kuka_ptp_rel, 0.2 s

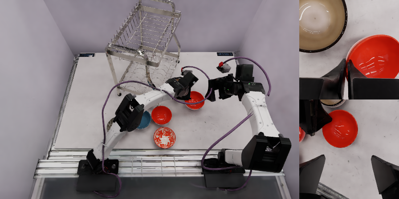R joints -7 74 63 -43 -27 -17, 314 -275 191, 57 39 -73, 40 -90 -17, 85. L joints -53 139 123 -39 -13 -37, 370 -154 74, 51 -31 -80, -25 -95 20, 5. Camera -177 25 969, 51 2 -86, 0 -100 -3

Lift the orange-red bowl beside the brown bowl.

R: PTP_REL {A1 -1.23, A2 3.37, A3 2.79, A4 -1.27, A5 -2.61, A6 1.69}
L: PTP_REL {A1 -0.10, A2 -1.91, A3 -2.52, A4 5.91, A5 -0.94, A6 5.28}
L: GRIP(0.0)
